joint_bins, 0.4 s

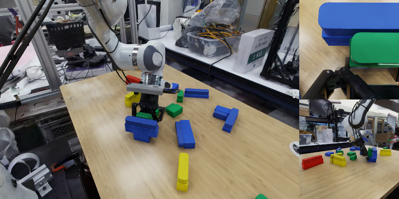R joints 0 33 14 -113 -22 115 -11, 472 56 23, -41 -32 -85, -62 78 0, 63. Camera 224 -390 507, 43 71 -56, 83 -55 -5

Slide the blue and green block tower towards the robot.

127 125 129 125 129 127 128 68
